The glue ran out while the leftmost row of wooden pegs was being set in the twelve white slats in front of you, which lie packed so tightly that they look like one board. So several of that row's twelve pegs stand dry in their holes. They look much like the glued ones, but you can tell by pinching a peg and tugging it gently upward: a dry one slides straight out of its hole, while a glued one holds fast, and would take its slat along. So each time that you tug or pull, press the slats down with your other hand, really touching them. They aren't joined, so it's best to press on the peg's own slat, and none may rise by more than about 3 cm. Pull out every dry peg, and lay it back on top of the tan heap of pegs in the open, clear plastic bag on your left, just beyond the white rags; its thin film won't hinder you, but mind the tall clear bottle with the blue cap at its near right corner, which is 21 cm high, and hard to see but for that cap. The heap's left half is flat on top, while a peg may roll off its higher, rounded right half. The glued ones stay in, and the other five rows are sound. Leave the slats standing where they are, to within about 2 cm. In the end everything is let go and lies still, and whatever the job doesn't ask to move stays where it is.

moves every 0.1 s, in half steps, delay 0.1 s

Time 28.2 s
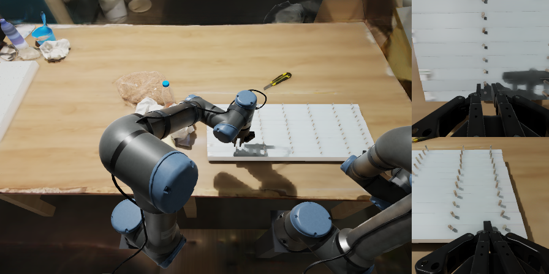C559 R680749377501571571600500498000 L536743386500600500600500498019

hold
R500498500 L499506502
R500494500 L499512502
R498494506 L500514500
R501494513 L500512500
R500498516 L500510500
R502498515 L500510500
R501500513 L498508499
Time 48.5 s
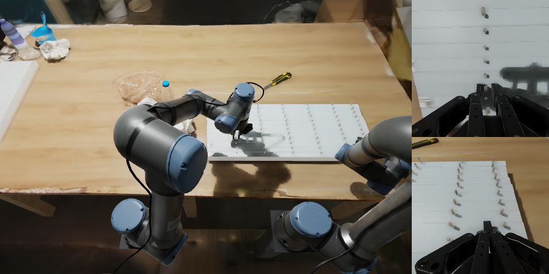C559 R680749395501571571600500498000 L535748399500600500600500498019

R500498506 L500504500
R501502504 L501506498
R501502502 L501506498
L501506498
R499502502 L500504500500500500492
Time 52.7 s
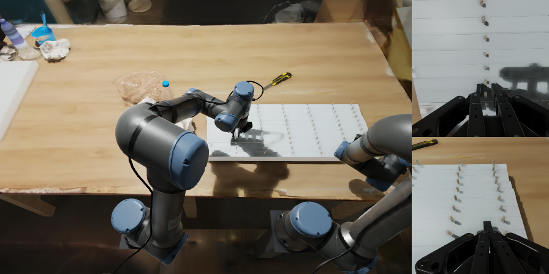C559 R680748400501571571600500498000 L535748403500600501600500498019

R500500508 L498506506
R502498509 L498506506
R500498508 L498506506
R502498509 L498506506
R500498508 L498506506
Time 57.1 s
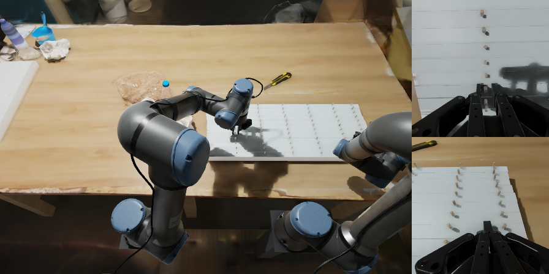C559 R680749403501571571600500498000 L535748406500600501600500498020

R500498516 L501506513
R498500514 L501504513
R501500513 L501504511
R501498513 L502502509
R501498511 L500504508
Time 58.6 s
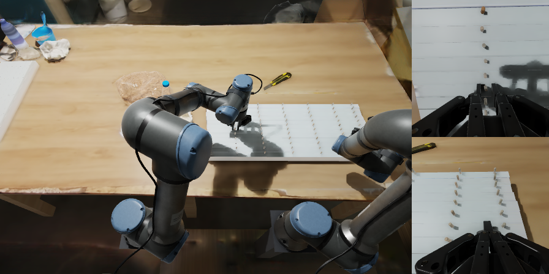C559 R680749408501571571600500498000 L535749412500600501600500498020

R500500506
R501502504
hold
R499502502 L501504498498500499492
R500504500 L501502498498500499492
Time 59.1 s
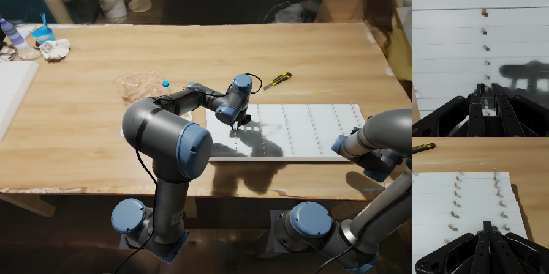C559 R680749409501571571600500498000 L535749412500600501600500498019

L501500498498500499492
hold
hold
hold
L500500500500500500488
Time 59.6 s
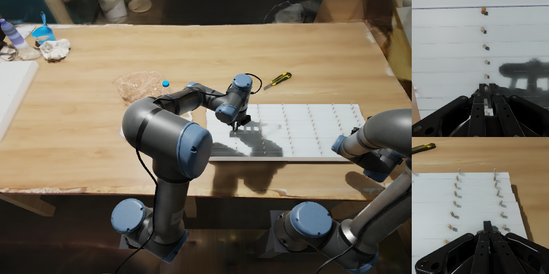C559 R680749409501570571600500498000 L535749412500600500600500498011

L500500500500500500488
L500498500500500500488
L500496500500500500495
L500492500500500500495
L502488501500500500495
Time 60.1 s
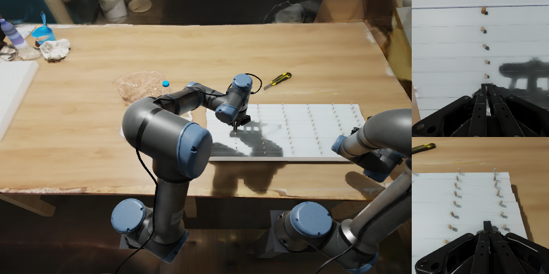C559 R680749409501570571600500498000 L535749412500600499600500498004

L502490501
L500492500
L500496500
L500496500
hold
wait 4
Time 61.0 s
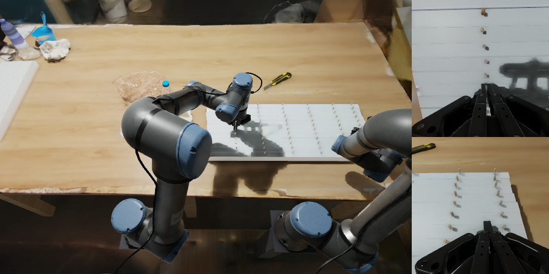C559 R680749409501570571600500498000 L535747412500600500600500498004

hold
L500492500
L500484500
L500472500
L502468501
L500472500
L500474500
L500470500
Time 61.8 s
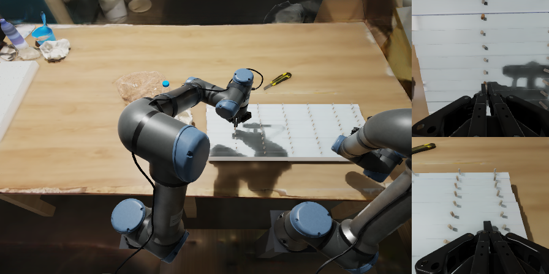C559 R680749409501570571600500498000 L535742412500600500600500498004

L501466502
L499472502
L500484500
L500494500
hold
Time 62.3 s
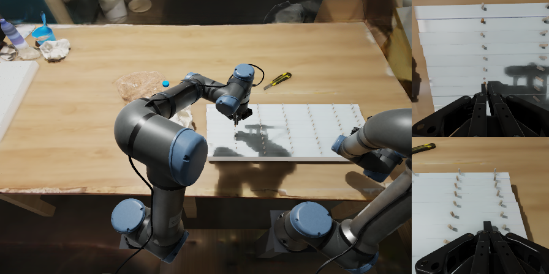C559 R680749409501570571600500498000 L535737412500600500600500498004

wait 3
L485492525504498499495
L442466586513490497495
L375428666526480495495
L302390723538470496495
L354422652527480499495
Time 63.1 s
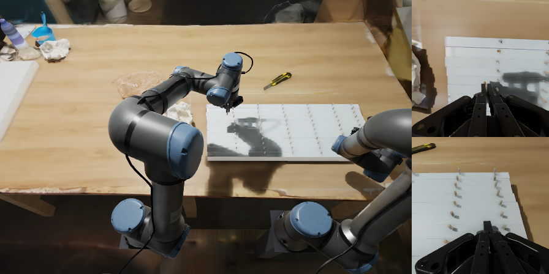C559 R680749409501570571600500498000 L516726437502599514600497509004

L320408649531478502495
L276390650534474505495
L298404630530476504495
L312412593527478507495
L324418571525480509495
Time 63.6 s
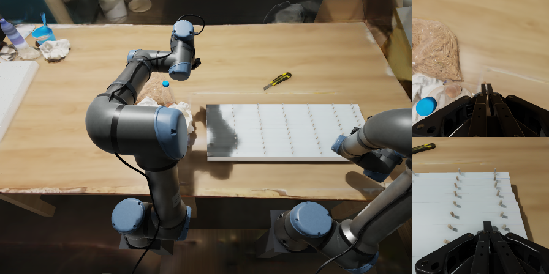C559 R680749409501570571600500498000 L476706465495594535597496524004

L317416565522478510495
L419460524509490505495
L480490505
hold
hold
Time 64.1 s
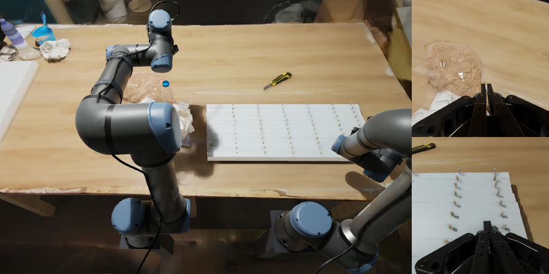C559 R680749409501570571600500498000 L453695474488589543594497533004

hold
L492508506
L474528520504498501495
L446558539505494503495
L417590555509492505495
L393610559511488507495
L378624554513488507495
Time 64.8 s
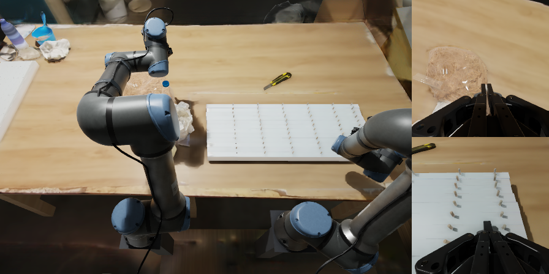C559 R680749409501570571600500498000 L442706481484587547593497537004

L373628543510486509495
L374628531510486509495
L381618518510486509495
L397604506509488506495
L419580499507492506495
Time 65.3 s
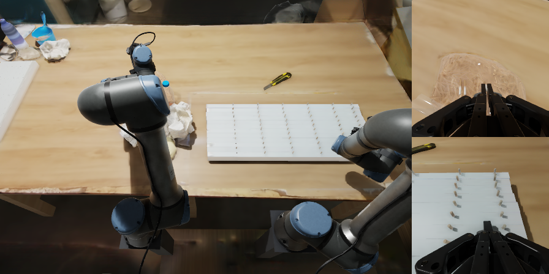C559 R680749409501570571600500498000 L414733489473581552589499547004

L451552497503494503495
L478526498
L494510498
L499504498
L499504498
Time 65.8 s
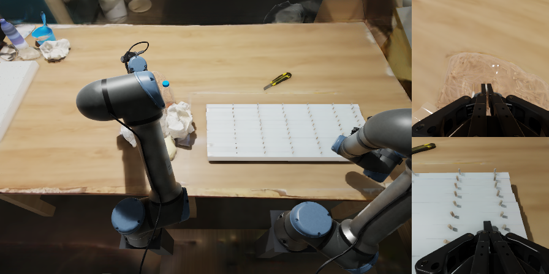C559 R680749409501570571600500498000 L406741489470579553587500549004

L500504500
hold
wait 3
L500502500500500500515
L500502500500500500515
L500500500500500500515
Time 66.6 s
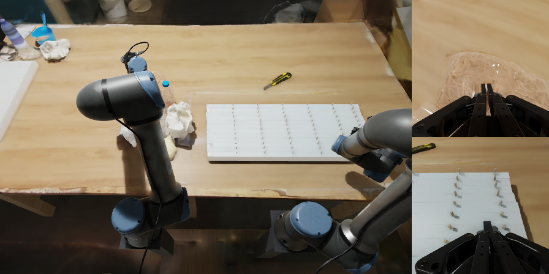C559 R680749409501570571600500498000 L406742489470579553587500550009

L500500500500500500505
hold
hold
hold
hold
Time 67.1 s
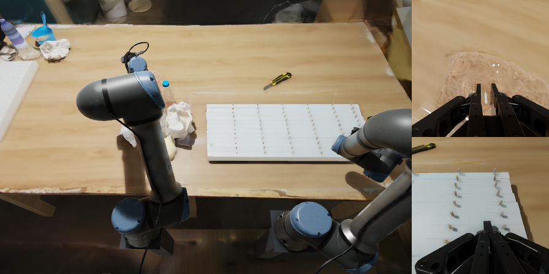C559 R680749409501570571600500498000 L406742489470579553587500550019

hold
L506492500
L527474501498504499500
L555444502495508497500
L584414502493510494500
L605392495490512491500
L619378482490512491500
L624370469488514491500
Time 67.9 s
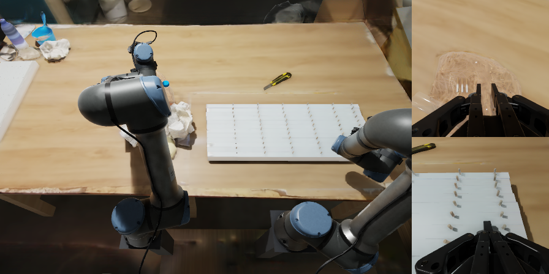C559 R680749409501570571600500498000 L425724488478584549590499543019

L623372456487514493500
L613378447489514493500
L597392445491510495500
L575414450493508496500
L548446467495504497500
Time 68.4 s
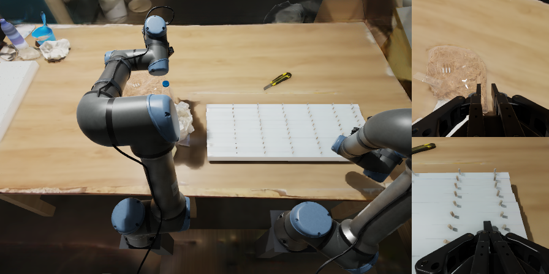C559 R680749409501570571600500498000 L448701478486589544594498535019

L521474485
L505492497
L501496498
L501496498
L501496498
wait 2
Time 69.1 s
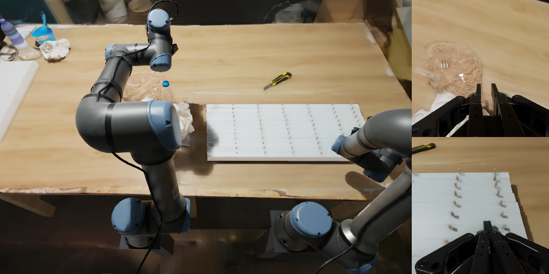C559 R680749409501570571600500498000 L452696475488590543594497534019

hold
hold
L527514493496504499500
L602554473487512494500
L699606435475524491500
L775652385463532490500
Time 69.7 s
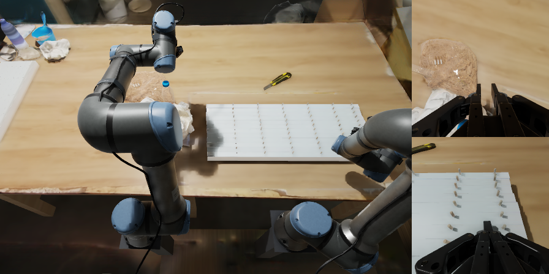C559 R680749409501570571600500498000 L463701472491592539596496529019

L690608410472522495500
L696614378468524496500
L707624338465526499500
L681608356469524498500
L639590359474520504500
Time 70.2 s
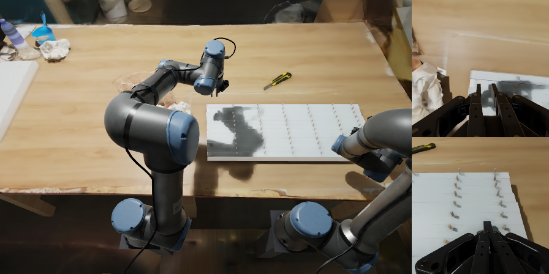C559 R680749409501570571600500498000 L519732438502599512600498507019

L615580363476518504500
L615580357476518506500
L546538436489506503500
L510512484
hold
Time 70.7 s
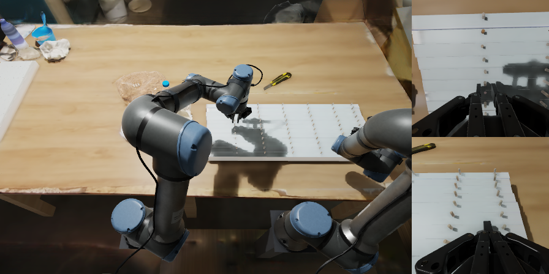C559 R680749409501570571600500498000 L535743418500600500600500498019

L500504500
L500504500
hold
hold
hold
